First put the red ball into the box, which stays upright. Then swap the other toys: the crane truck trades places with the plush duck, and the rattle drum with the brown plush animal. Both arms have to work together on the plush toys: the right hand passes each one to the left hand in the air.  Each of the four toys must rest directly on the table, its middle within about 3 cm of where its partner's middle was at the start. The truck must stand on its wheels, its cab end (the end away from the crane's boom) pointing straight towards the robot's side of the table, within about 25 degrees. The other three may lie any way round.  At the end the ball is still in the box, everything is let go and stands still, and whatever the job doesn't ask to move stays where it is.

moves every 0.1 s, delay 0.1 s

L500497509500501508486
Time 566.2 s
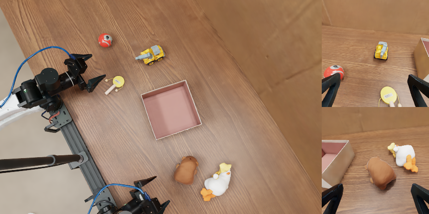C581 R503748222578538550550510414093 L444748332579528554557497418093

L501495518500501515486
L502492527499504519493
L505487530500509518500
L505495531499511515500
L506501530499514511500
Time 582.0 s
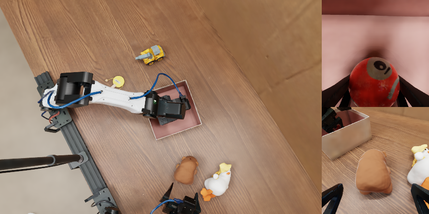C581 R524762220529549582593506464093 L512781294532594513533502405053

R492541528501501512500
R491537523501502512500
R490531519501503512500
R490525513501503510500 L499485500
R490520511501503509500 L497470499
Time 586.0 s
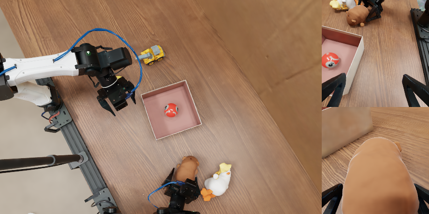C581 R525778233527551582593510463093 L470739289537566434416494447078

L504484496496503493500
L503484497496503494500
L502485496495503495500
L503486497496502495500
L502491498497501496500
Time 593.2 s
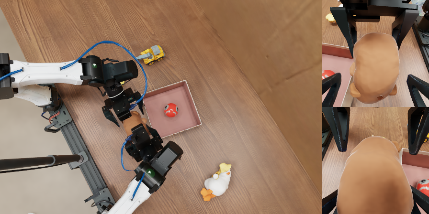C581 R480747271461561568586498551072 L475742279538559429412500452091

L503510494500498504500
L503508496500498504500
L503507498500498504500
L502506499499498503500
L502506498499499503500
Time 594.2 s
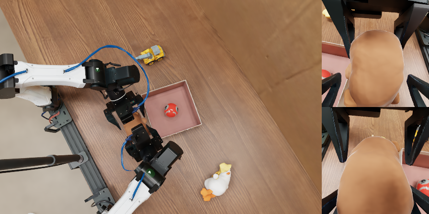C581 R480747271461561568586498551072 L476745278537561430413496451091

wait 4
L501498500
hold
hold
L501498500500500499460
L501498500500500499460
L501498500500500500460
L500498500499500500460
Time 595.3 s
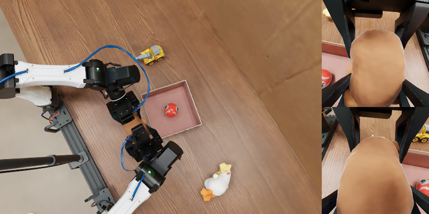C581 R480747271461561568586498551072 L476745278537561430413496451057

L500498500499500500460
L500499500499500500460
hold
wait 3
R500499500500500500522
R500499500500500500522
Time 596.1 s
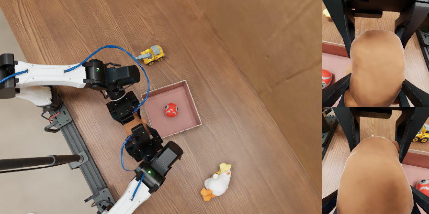C581 R480747271461561568586498551073 L476745278537561430413497451057

R500499500500500500518
hold
hold
hold
R506490489
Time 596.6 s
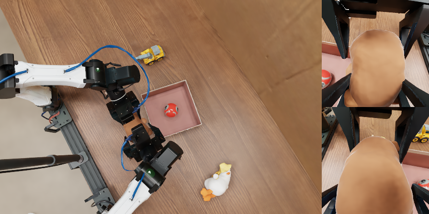C581 R480747271461561568586498551092 L476745277537560430413496451057

R511481479
R515475482502500498500
R514474491504501495500
R511476497503502495500 L501500502
R509479499502503496500 L510498513502496501490
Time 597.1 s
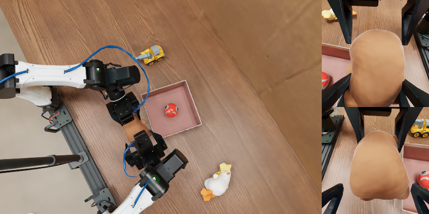C581 R481743265459563566586502551093 L476745277536559428413495452057

R510483500502503496500 L520495525502492502490
R509487500501503497500 L526494534502489503490
R507491503499504498500 L527495536502488504490
R504493505498505498500 L527494536502487504490
R504494508497506498500 L526495535501487505490
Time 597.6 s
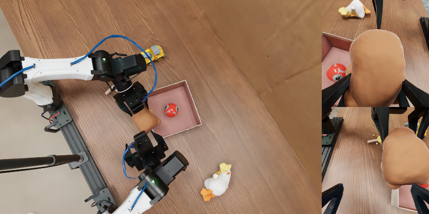C581 R482740264461563567587501549093 L485742287543561434419494442057

R500495513496508498500 L525496536501487506490
R499497517494510499500 L525496536501487506490
R497499518492512500500 L525496536501487506490
R495505523490516500500 L525496536501487506490
R494508529489519500500 L525497537501487506490
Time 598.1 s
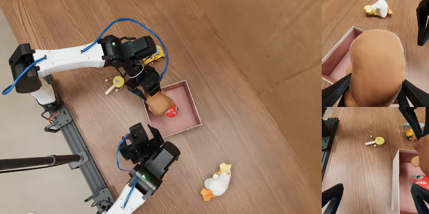C581 R479739271466566567589500545093 L496739301550564442430491430057

R493512530487521501500 L525497536501487506490
R494517530485523502500 L521498532501489505490
R496521533484525501500 L517499527500490505490
R499519535486525500500 L513501523500491505490
R502515538488525498500 L511501519500492504490
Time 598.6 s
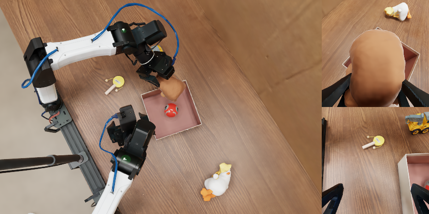C581 R469745284475576561595506531093 L506736314554567449441488420057

R502514539489525497500 L509502516500494504490
R501514540490524497500 L507502515500494504490
R501516540491524497500 L505503513501495503490
R501517540491523496500 L503503511501496503490
R500518539491523496500 L502503509501497503490
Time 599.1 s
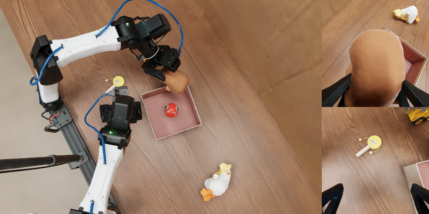C581 R463752298487585552599508511093 L510735318556568453446487417057

R504512527494519496500 L502504507500498502490
R504513527494518496500 L500505506
R502515530494519496500 L499505505
R497519536493518496500 L499504504
R499518526494516497500 L500504503
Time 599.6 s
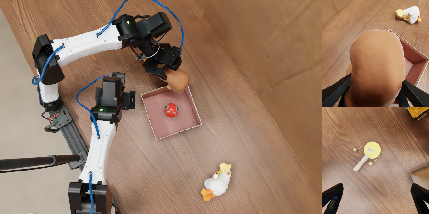C581 R458759309496590543600507493093 L511735320556569454447486416057

R503515524496515496500 L500504503
R505511522497514496500 L500504503
R503511523498513496500 L499502503
R503512518497511496500
R504510516498510496500
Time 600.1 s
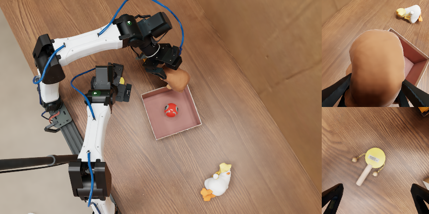C581 R455766317502593535598505481093 L511736320556569454448485416056

R505508514499509496500
R505507513499508496500
R505507512498507496500
R505508512499507496500
R505508512499507496500
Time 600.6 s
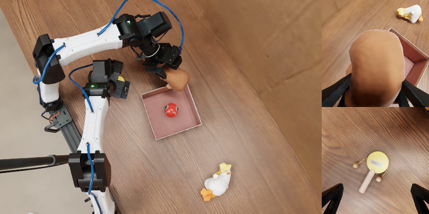C581 R453768321504595532597504475093 L511736321556569454449486415056

R505507509499506496500
R506505508500505496500
R507504506500504496500
R508503506500504496500
R508503506500504496500
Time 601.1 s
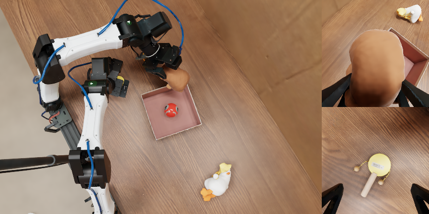C581 R453769322505595531596504473093 L510736321556569454449486415056

R508504505500504496500
R506504503500503497500
R504502502
R502500502
R501499502
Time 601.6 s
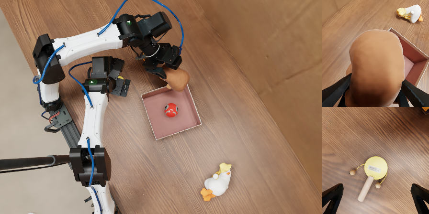C581 R455771323509595531595501470093 L510736321556569454449486415056

hold
hold
hold
hold
R500513503500499500477
R500522506500498500477
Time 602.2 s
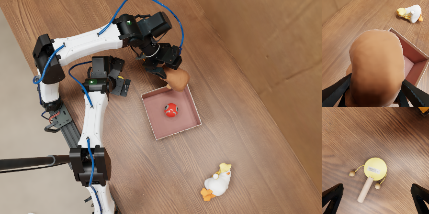C581 R455770323509595531595501470093 L510736321556569454449486415056

R500529506500498500488
R500524500
R501521497498498500500
R501521495497498500500
R501524495496498500500
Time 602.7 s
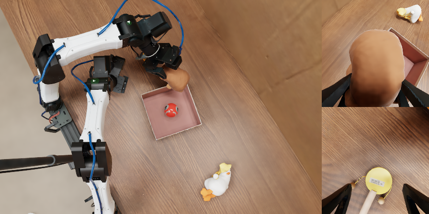C581 R455776328509593535595502470070 L510736321556569454449486415056

R502525493496498500500
R502522494497498500500
R502518494497498500500
R502519493497497500500
R502520494497497500500
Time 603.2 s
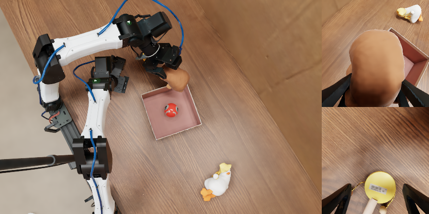C581 R455781329509593535595502470070 L510736321556569454449486415056

R502518492496498500500
R502515491496498500500
R502512492497498500500
R501510492497498500500
R501510492497498500500
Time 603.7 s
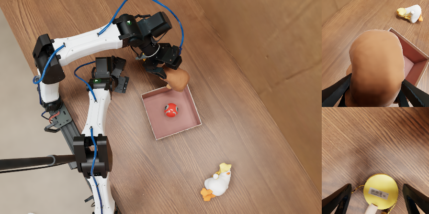C581 R455784329509594534596502471070 L510736321556569454449486415056

R502510492497498500500
R501508494498498500500
R500505496
R500502498
hold
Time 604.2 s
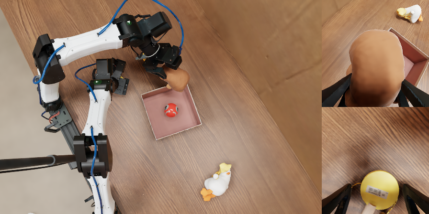C581 R455786327509594532596500472070 L510736321556569454449486415056

hold
hold
R500500499500500501460
R501499500500500501460
R502499499499501500460
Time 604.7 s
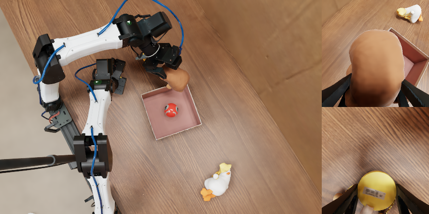C581 R454786327508594532596501473049 L510736321556569454449486415056

R502499499499501500460
R502499500500501499460
R502499500
R502499499
hold
hold
R502499500
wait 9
